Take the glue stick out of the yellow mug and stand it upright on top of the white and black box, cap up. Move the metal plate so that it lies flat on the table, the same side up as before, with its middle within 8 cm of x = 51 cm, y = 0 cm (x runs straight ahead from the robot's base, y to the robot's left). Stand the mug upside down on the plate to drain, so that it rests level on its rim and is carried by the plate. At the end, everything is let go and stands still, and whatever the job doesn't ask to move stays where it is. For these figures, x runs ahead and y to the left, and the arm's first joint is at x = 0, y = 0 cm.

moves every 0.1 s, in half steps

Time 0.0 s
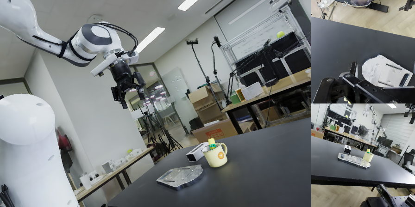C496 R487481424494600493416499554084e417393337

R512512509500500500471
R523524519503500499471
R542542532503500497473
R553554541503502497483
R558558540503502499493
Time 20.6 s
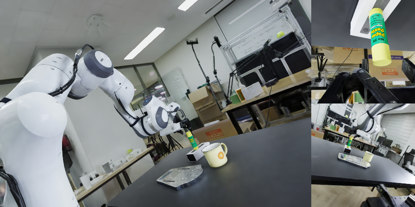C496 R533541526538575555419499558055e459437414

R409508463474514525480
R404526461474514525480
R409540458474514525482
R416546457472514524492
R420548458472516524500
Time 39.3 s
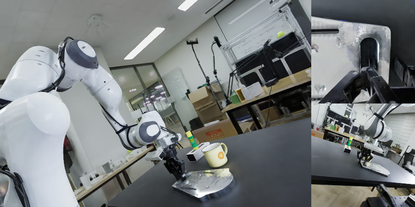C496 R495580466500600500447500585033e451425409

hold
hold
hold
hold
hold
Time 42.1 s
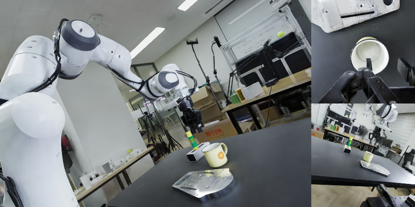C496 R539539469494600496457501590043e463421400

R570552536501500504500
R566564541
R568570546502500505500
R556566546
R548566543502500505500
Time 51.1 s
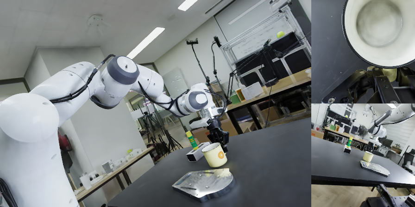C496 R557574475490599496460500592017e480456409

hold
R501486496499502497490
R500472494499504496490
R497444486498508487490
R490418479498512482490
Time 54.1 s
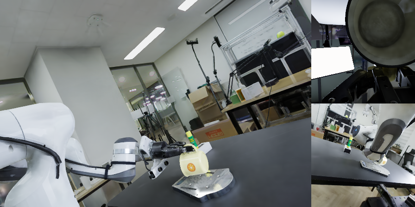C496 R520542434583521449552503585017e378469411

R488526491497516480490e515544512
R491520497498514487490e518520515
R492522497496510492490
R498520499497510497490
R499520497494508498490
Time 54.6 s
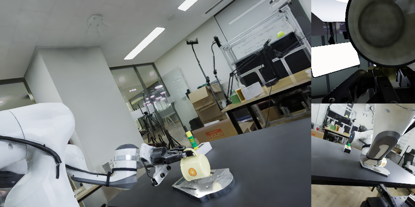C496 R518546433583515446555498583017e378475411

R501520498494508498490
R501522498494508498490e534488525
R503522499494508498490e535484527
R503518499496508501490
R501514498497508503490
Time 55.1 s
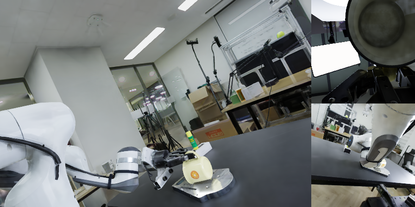C496 R519549433583512446555498583017e379476412

R498508499497508503490
R494506500497508503490
R494506500496508505490
R494506498496508505490
R494506498498508506490
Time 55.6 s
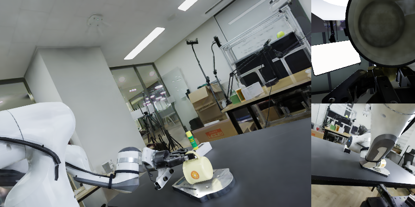C496 R519549433582511444556499583017e381476413

R497506497501506504490
R496506499
R496504499
R496504499
R496504499
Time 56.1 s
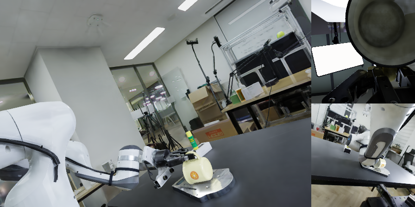C496 R519549433580514442559500581017e383473415

R496502499
hold
hold
R499502497498498499515
R499502497498498499515
R499502497498498499515
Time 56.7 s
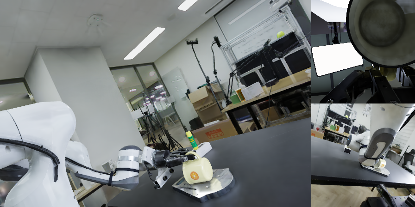C496 R518550433580514442558500581028e383473415

R501500498500498500507
R503496499
R505496498
R505496498
R506498500
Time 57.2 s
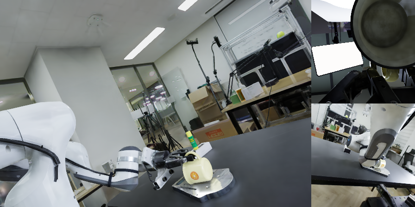C496 R518550432580513442558501581031e382473415

R505498504
R505498504
R504500506
R503502503503500503500
R501502503505500508500
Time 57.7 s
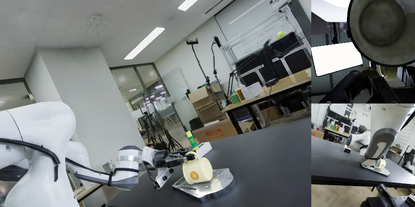C496 R519549433581514443558500582031e383472415

R499500502512500519500
R497500501519502530500
R490500498527504542500
R484500498532504552500
R480504497534506559500
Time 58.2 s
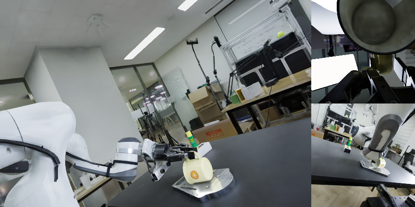C496 R521547435580530448555497584031e384463415

R477508494535506562500
R477514494536506564500
R476516496538506565500
R473516499538506565500
R470516502538504565500
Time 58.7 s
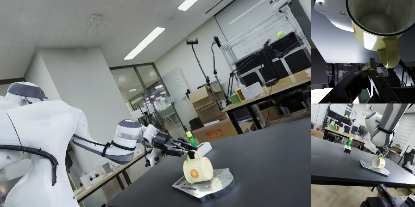C496 R521548434566561457556498583031e396439413

R468514505538504565500
R467512509541502564500
R465512513541502564500
R465510515541500564500
R465504519541500562500
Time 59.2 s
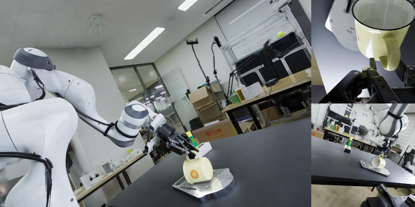C496 R520551433542586470558500582031e417419406

R467500522543500563500
R468494523544500561500
R472488524543498556500
R477484523542498554500
R477482522540498553500
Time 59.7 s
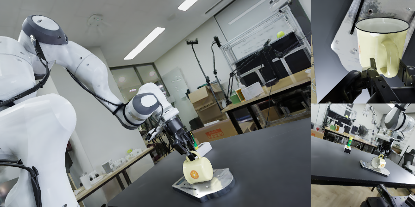C496 R517553434510599492559501581031e440407394

R477484522540498553500
R481484523538498552500
R484486526538498552500
R486486527538496552500
R488488528539496550500
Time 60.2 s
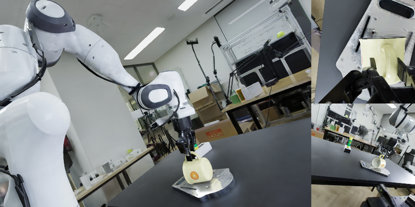C496 R514551434479597513558501581031e452406387

R492492527537498550500
R497500526534498546500
R501506528531498543500
R503510527526498535500
R505510527520498526500
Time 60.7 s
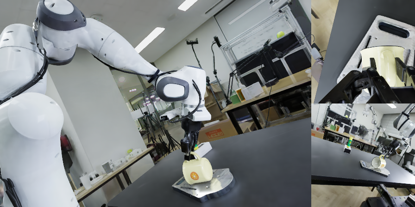C496 R512550435456585530558501582031e461409386

R504510525515498518500
R504506525510500512500
R504502525508500507500
R503500522506500506500
R503500520506500506500
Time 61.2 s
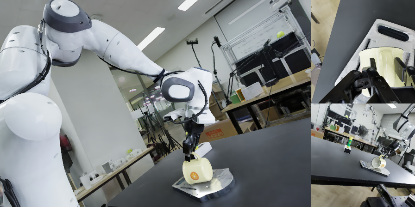C496 R512551436452582532557501582031e464412388

R504500518506500506500
R506502513505500504500
R506504506
R503504503
hold
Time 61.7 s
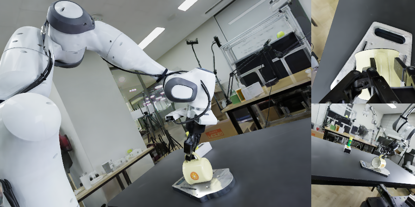C496 R513551438450580534557500582031e466413388

hold
hold
R498496499
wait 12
R497500497
R497500497
R497500497
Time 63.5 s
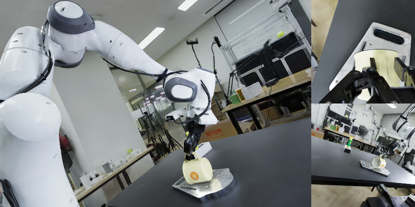C496 R513551438450580535557500582031e466413388

R497500497498502499469
R497500497498500499469
R499500497498500499471
R500502500498500499481
R500502500498500499483
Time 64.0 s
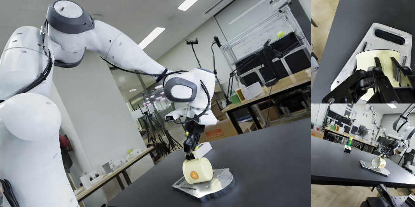C496 R513551438450579535557500582017e466413388

R500502500498500499483
R500502500498500499483
hold
hold
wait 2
R500496500497500497490
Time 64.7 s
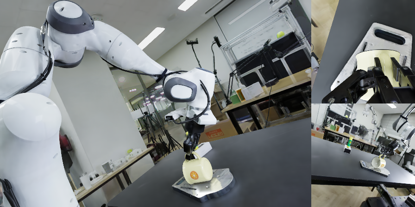C496 R513551438450580534558501582017e465412388

R500490500496500494490
R495482502490500486490
R492474505487500478490
R485470507479500469490
R479466510475500463490
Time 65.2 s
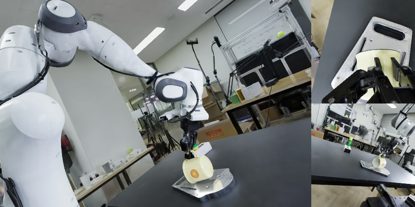C496 R512550439461588526558501582017e459409388

R472466511474500461490
R472468511473500458490
R474476508473500456490
R477484504473500456490
R482492504473500456490
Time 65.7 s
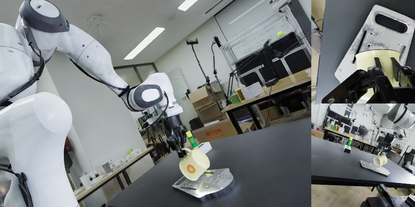C496 R507547442488599507558501582017e446403386

R484498503473500458490
R490504505471500457490
R494510506471500456490
R500518506470500455490
R509526505468500452490e430540570
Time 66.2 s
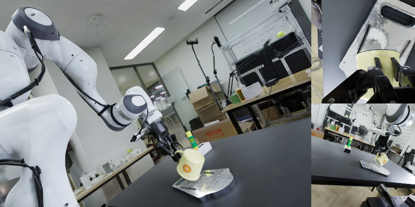C496 R501549443515598488558501581017e434404390

R515532505466500452490e418556585
R523534506465500449490
R531536509465500449490
R536536513462498446490
R540538512460498445490
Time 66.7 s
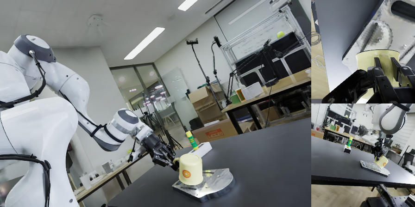C496 R498557442540587471559500581017e418414402

R542538513458498444490
R542536513462498448490
R542532513464498453490
R540528512469498461490
R536516513476498472490
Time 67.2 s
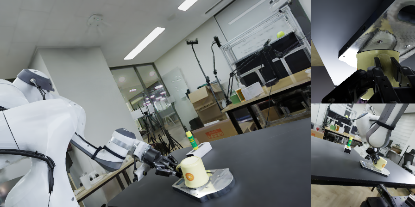C496 R500565442560568458558498581017e402433413

R532512512482500481490
R527508508482500485490
R521508506483502488490
R518510504483502488490
R516512504486502491490
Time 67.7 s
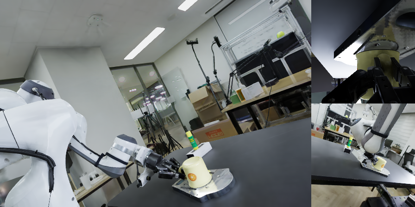C496 R502567443565561455558497581017e399441416

R514516503488500493490
R514512503489500496490
R512510502489500496490
R512508502491500497490
R510506502490502498490
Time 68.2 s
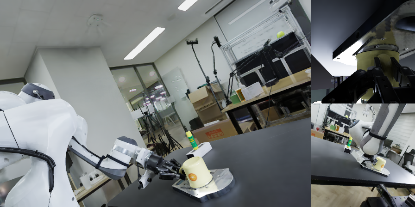C496 R502568443567559455558497582017e398443417

R510506502490502498490
R510506502490502498490
R510506502492500499490
R510504502494500500490
R509502499
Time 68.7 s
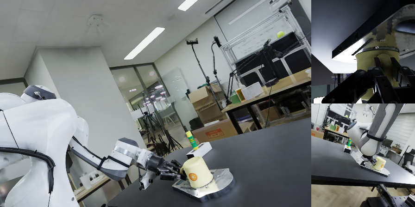C496 R503569443567557452558499581017e399445418

R504502499
hold
hold
hold
R496500499
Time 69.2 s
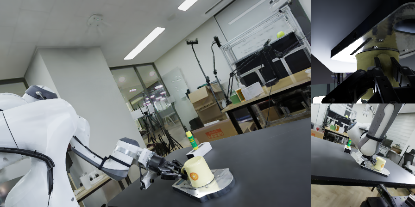C496 R504569443567557452558500581017e400446419

hold
hold
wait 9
R496500499502500501534
R496500499502500501534
R496500499502500501533
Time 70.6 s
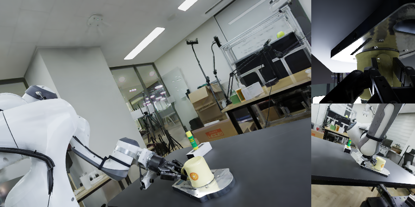C496 R504569443567557452558500581031e400446418

R498500499502500501525
R499500497502500501515
R501500498502500501506
hold
hold
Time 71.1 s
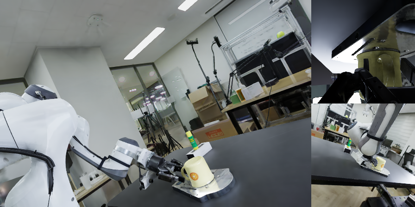C496 R503569443567557452558500582051e399445418

hold
hold
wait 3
R496490505501500498534
R491480507501500498534
R477458517498500499532
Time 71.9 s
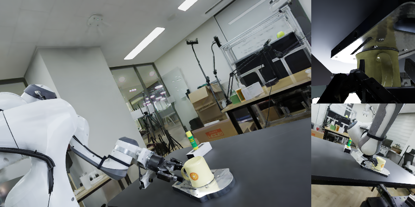C496 R503568444567558453558499582067e399444417

R464436523498502499522
R454420526498502499513
R450412527
R458426521
R468440512495500502500
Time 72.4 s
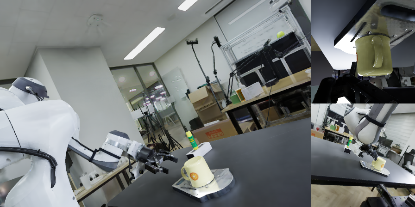C496 R496556450567558454558497581085e396437413

R482464502493500502500
R493478495493500502500
R500488494492500499500
R502490494492498499500
R501492496494498500500
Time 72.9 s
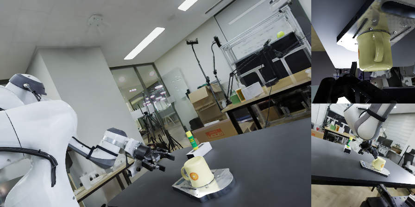C496 R494553450566558453559498581085e396434411

R501492498494498500500
R499492497
R500494500
R499496504
R499498504
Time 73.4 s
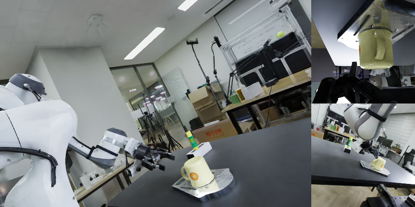C496 R494552449567557452558500581085e396434411

R498498506
R499498504
R499500504
hold
hold
hold
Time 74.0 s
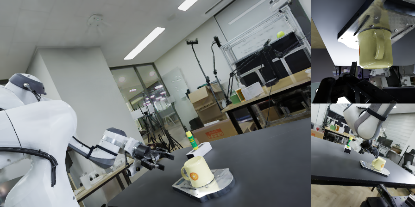C496 R494552450567557452558500581085e396434411

hold
hold
hold
hold
hold
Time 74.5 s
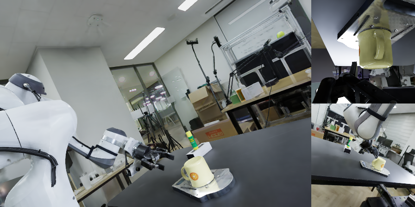C496 R494552450567557452558500581085e396434411

hold
hold
hold
hold
hold
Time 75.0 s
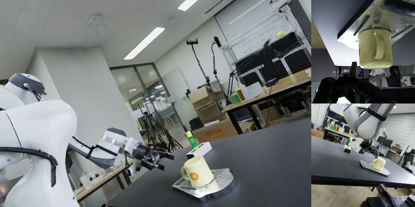C496 R494552450567557452558500581085e396434411

done
